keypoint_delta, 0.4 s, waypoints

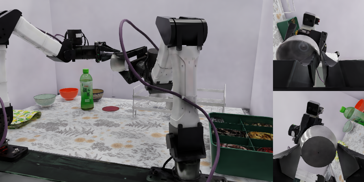R -62 105 949, -56 -25 79, 11 92 37, 77. L -76 67 952, 100 -3 6, -2 -99 -10, 11. Camera 374, 0 23 97, 100 0 0

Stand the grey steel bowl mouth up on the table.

R500499501496492494505507505 L501498501499509509499488506
